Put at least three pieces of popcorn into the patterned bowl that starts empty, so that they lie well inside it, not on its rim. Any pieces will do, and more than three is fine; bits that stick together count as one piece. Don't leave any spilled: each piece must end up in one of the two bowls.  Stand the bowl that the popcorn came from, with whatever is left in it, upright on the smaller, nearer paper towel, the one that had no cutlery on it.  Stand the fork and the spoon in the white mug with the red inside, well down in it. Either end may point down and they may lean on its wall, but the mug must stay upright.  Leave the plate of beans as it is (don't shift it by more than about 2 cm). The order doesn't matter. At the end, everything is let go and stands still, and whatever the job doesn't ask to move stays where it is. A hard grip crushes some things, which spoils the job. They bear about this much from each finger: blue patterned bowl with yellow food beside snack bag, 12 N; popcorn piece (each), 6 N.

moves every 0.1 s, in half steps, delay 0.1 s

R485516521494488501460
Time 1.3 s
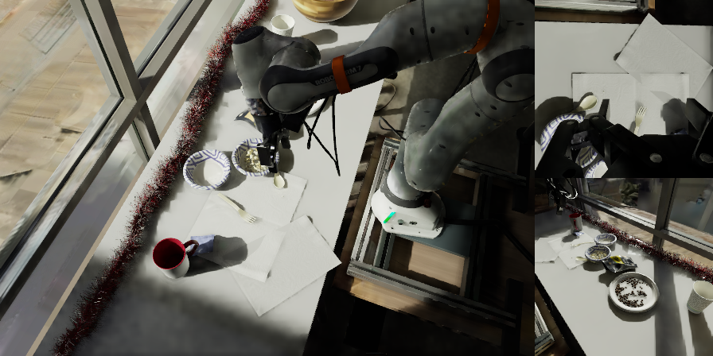C559 R510731401522594473462483409088e607632400

R473534540489474504460
R469536544487474504460
R460544558484470503460
R451546566482464503465
R453536557486468502474
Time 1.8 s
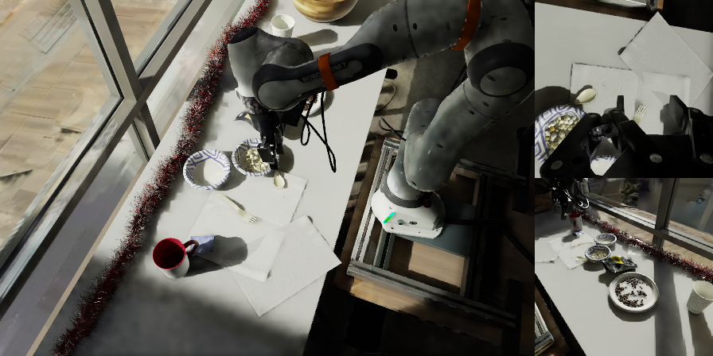C559 R507737407524592469477475406047e600632403

R450540562484466503484
R447542565483464505493
R453534555487468504500
R450538562485466505500
R447542567483462505500
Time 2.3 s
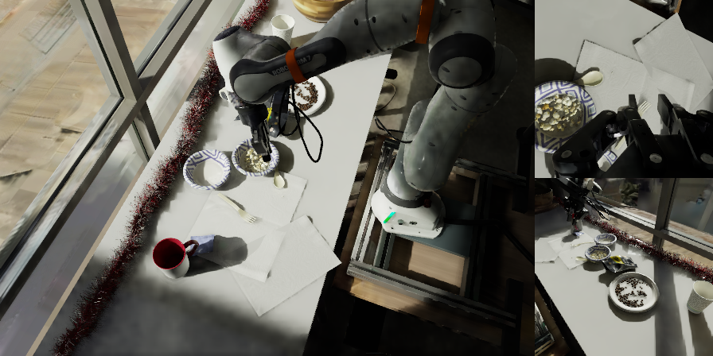C559 R501744415527590466494466406031e586633408

R455534557486468502500
R453540563484466503500
R453542567482462501500
R462532558484466501500
R456536563484464501500
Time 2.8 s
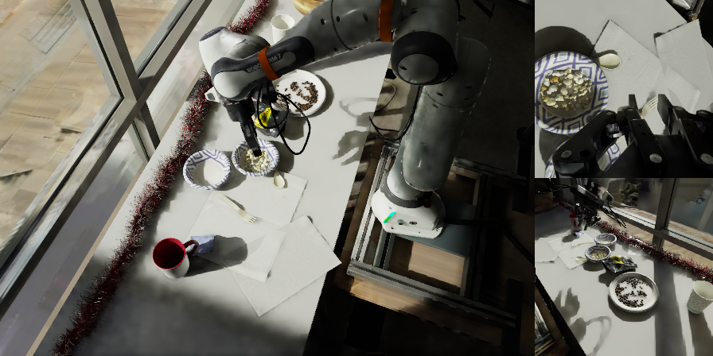C559 R493752424531588463514458410031e572637413

R453540567482462501500
R459530556484468501500
R456534563482466501500
R455540567480462502500
R460530558484466501500
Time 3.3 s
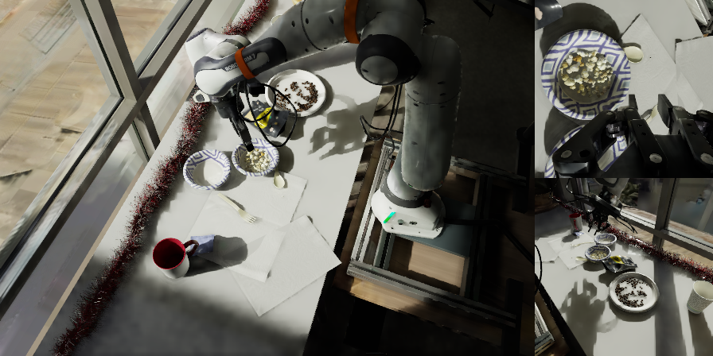C559 R487760433536585462532450419031e559644419

R456536563482464501500
R453540565482462501500
R457532556484468503500
R456536559482468503500
R457534556482466501500
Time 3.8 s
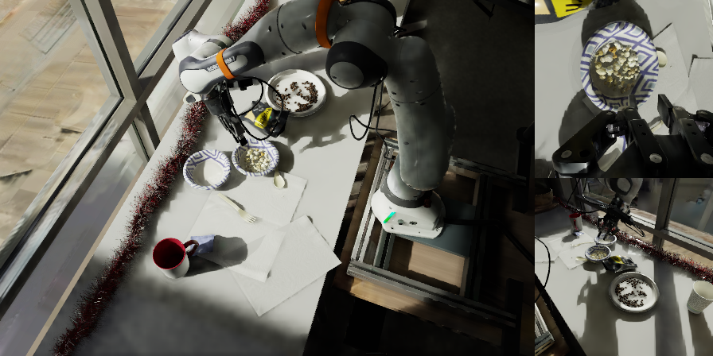C559 R481768443542582462548444432031e548654425

R457530556484468501500
R465520543488476500500
R468518536488480502500
R471514532490480502500
R473510531490482502500
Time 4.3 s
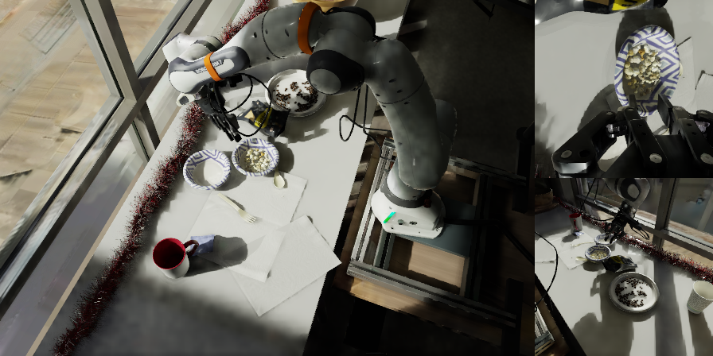C559 R476774451547580463559440445031e540664430

R477508531490484502500
R479506528492486501500
R482506526492486501500
R482506524492486499500
R484504521492488499500
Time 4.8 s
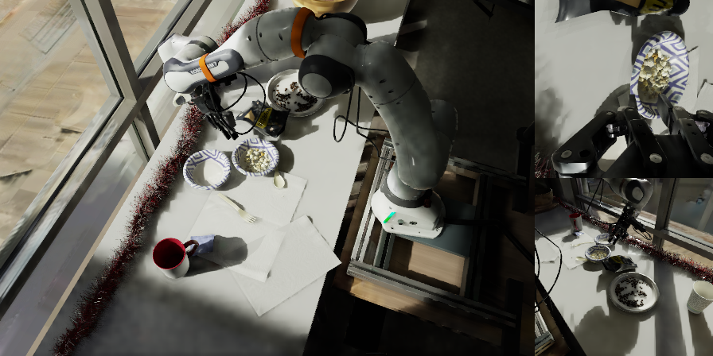C559 R474777454549579463563439452031e537669432

R484504521494490501500
R487500517496492501500
R490496514496494501500
R494494509496494501500
R494492509
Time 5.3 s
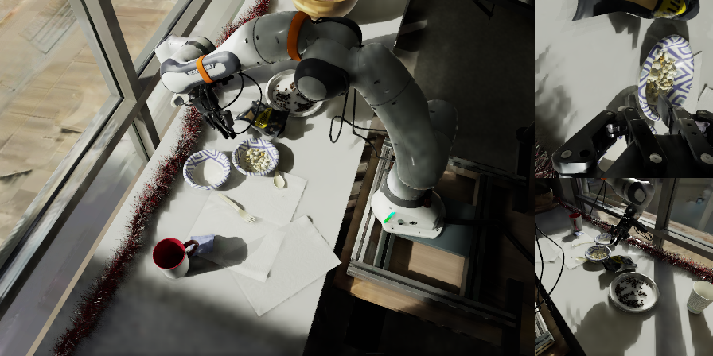C559 R472778456550579464565438455031e535673434

R496492509
R496492509
R495494507
R497498505
hold
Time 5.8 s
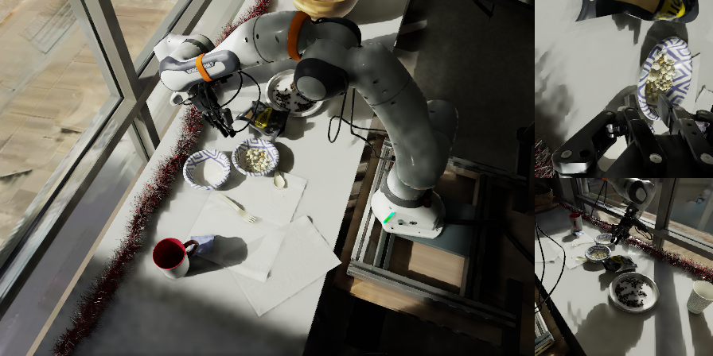C559 R472777456550578463566438457031e535674434

hold
hold
hold
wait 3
R512516490500500500494
R523530480500500500494
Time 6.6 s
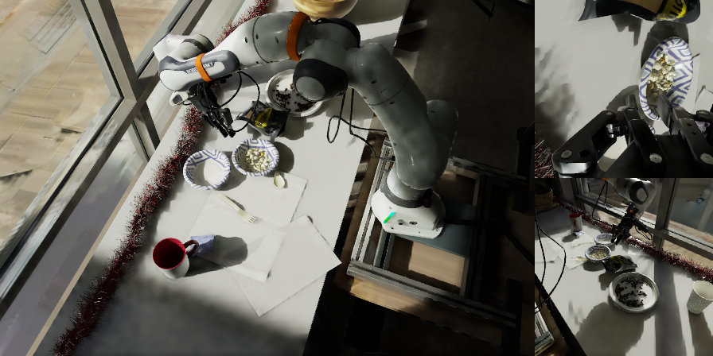C559 R471778457550578463566438458030e534675435

R530540474
R532542472498500502500
R530536474
R527528479
R523518482
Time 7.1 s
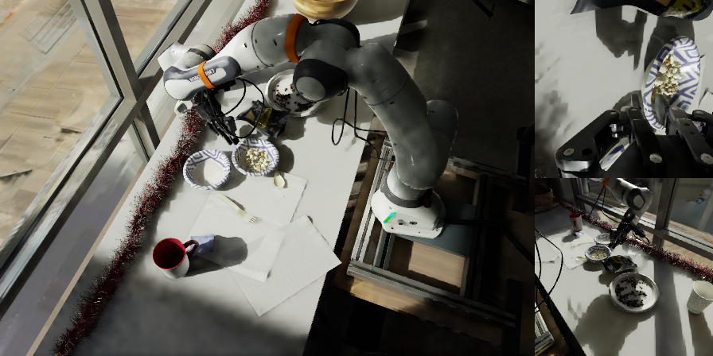C559 R475784454552577462565436459025e534675435

R520512484
R520510484
R520508484
R519510482
R518508485
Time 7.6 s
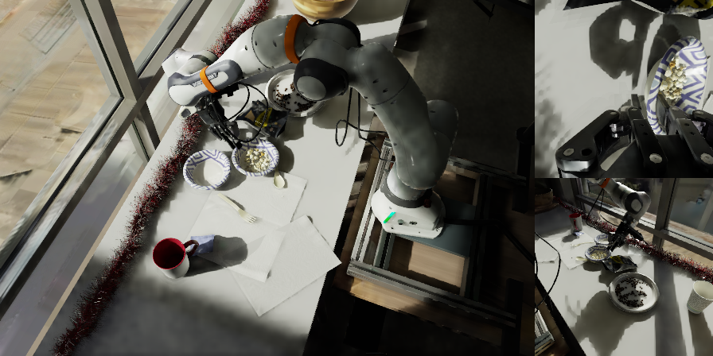C559 R477788452552577462565436459025e535674434

R514502487
R510498490
R508496490
R506494491
R508496490
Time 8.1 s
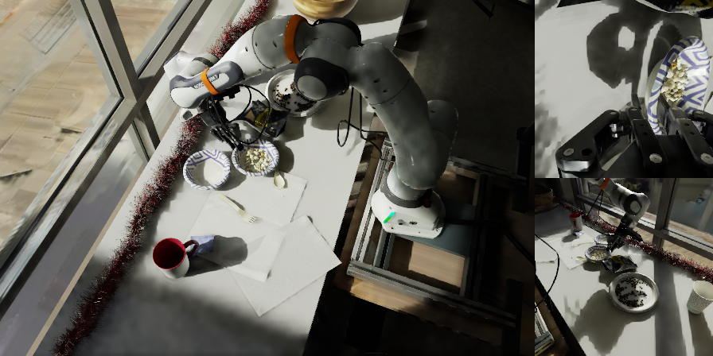C559 R478789451552577462565436459025e535673434

R508496490
R510498490
R509500492
R505504495
R502504498
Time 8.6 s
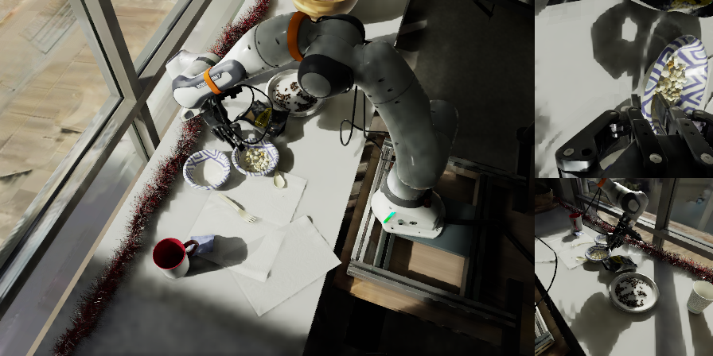C559 R479788450550578463566438458025e537670433

hold
R498502502
R497502505
R496502503
R496502503
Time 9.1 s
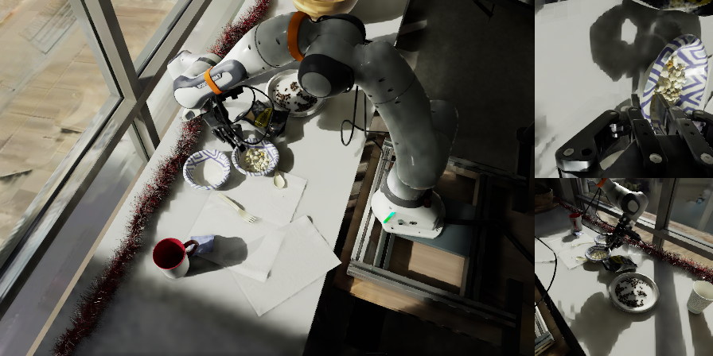C559 R479788450550578462566438458025e537670433

R496500501
R496500501
R496500501
R496500503
R496500503
R496502503
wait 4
R500502500500500498494
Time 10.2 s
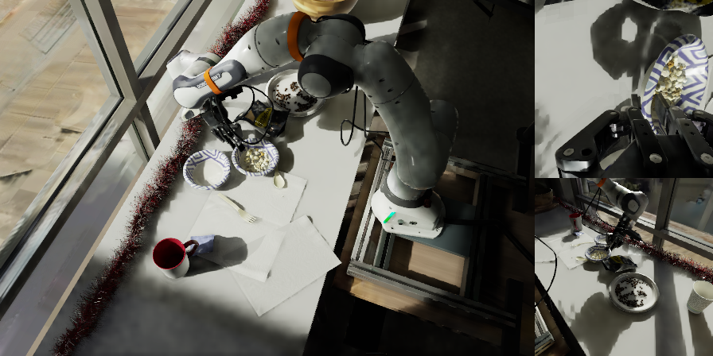C559 R479788450550578463566438458025e537670433

R500500500500500498494
hold
hold
R502496500
hold
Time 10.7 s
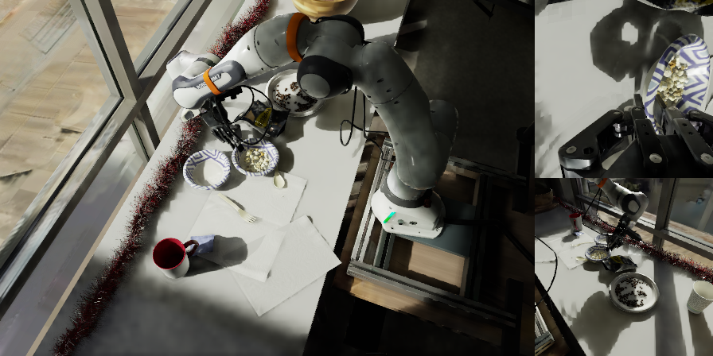C559 R479789450550578463566438458018e536671433

hold
hold
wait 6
R502500500500500500495
R502500500500500500495
hold
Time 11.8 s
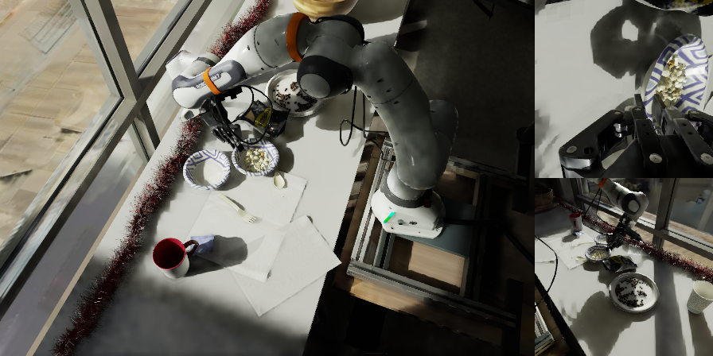C559 R479788450550578462566437459015e536671433

hold
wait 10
R500502500505500507500
R500502500511500514500
R498502502516502521500
R500500500519502527500
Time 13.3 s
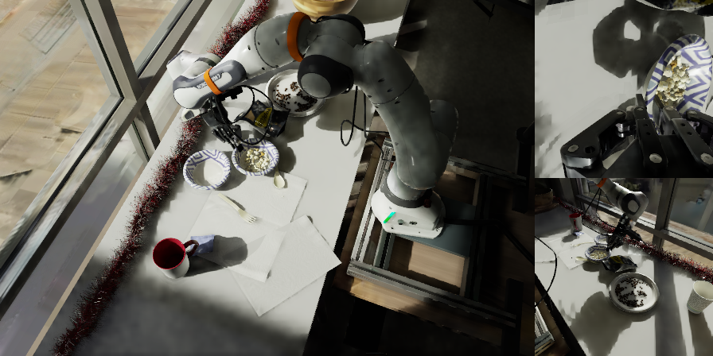C559 R478789451547580464568440457014e537669433

R502500500516500521500
R504498497511500514500
R506500497508500509500
R504500499505500505500
R502500500505498505500
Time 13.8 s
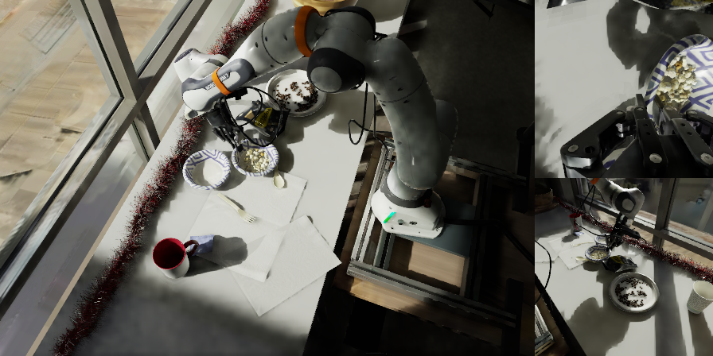C559 R478789451541585468572448454014e541663431

hold
hold
hold
hold
hold
